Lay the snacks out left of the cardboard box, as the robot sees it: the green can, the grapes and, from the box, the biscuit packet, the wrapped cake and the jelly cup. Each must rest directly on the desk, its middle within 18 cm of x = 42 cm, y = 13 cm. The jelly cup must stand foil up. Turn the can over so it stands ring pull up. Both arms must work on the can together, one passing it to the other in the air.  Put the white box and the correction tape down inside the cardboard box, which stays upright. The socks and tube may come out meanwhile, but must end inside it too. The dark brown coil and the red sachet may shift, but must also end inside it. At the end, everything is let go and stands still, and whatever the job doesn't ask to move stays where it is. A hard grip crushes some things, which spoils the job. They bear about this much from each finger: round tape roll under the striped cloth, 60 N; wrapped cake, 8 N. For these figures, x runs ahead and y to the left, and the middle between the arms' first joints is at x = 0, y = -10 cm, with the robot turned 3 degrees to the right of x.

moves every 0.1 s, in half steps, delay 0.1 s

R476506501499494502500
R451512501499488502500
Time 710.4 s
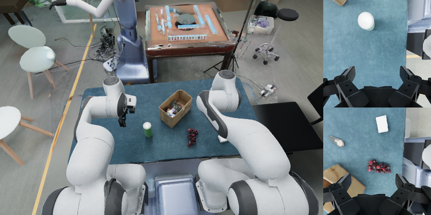C556 R565720380501600502503502400085e570637260 L440723373498600499503499400085e445636256

R400524503498474503500
R354538504496464507500
R322550504493456507500
R310562504490452508500
R309564505489452509500
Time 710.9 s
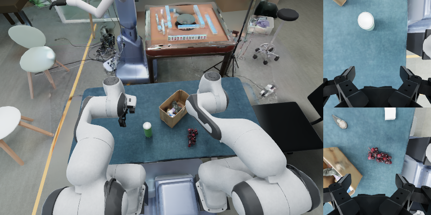C556 R542724380499600503523503403085e572635265 L440723373498600499503499400085e445636256

R310562511489452509500
R311558514487452508500
R307556516487450508500
R304556516486450510500
R303558515486450510500
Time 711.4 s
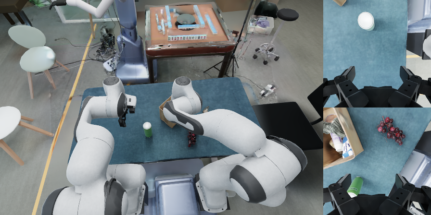C556 R508732380495600499551502414085e568630283 L440723373498600499503499400085e445636256

R305558515486452510500
R305560515487454508500
R328558513487460508500
R350558513488464507500
R400560513489476505500
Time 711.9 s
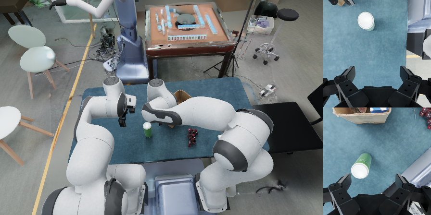C556 R476741380491599493572501431085e558630304 L440723373498600499503499400085e445636256

R441562513493484503500
R472548513496490499500
R487530508498494499500
R494516506
R494506506
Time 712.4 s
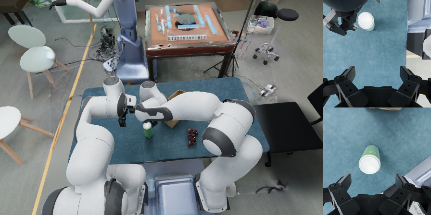C556 R469748381490599489575500434085e552632314 L440723373498600499503499400085e445636256

R495506504
R495506504
R496508502
R496508502
R496508502
R496506502
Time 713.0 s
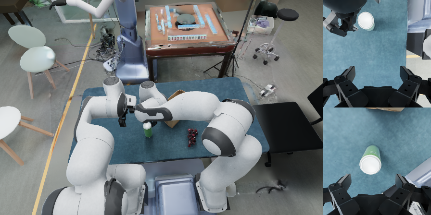C556 R469748382491599489577500436085e552632314 L440723373498600499503499400085e445636256

R498504503
hold
hold
hold
hold
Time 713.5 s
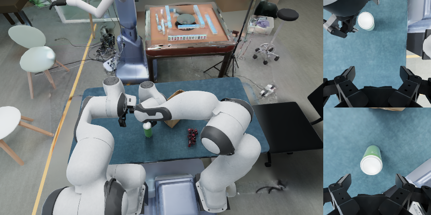C556 R469749382491599489577500436085e551633315 L440723373498600499503499400085e445636257

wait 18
L489500509501498484500
L478500519502496468500
L460500536505494438500
L445502550507494418500
R501520503 L436506561505494410500
R497542508 L434508567504494411500
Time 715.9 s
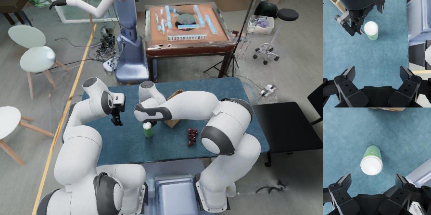C556 R469749382491599489577500436085e551633316 L433722377533594505507503400085e440635261

R496574509 L451510559500496428500
R494602508 L465508553498498446500
R494606506 L485506541495502468500
R493598503 L498504528497504483500
R492568502 L507500519498504492500
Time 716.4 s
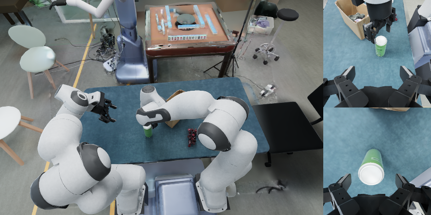C556 R469761383491599490577501436085e549634320 L425723384562578507511500401085e433631276

R491540503 L509498511499504494500
R491520503 L508496506500504493500
R491510503 L507498504500502493500
R491510503498500499460 L502500504
R492510502498500499460 L499504504
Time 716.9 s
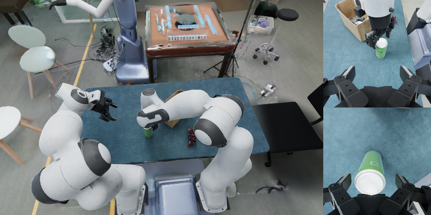C556 R469764383491599490577500436082e547636323 L426722385564577507510500400085e432630279

R491510503498500499460 L498504503
R491510503497502501460 L498504503
R494510501497502501460
R496510502497502501460
R496510502497502501460
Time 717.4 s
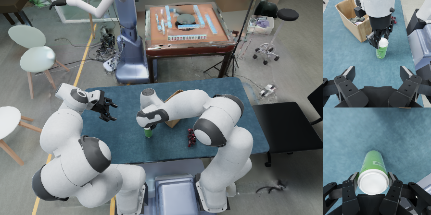C556 R469764383491599490578500437054e547636324 L425723385564577506509500400085e432630280

R497510501
R497510501
R497510501
R497510501
R497510501
R497510501
R497510501
R497510501
R497510501
R497510501
R497486501
R497462501
R511420505491508518490
R526378512482516534490
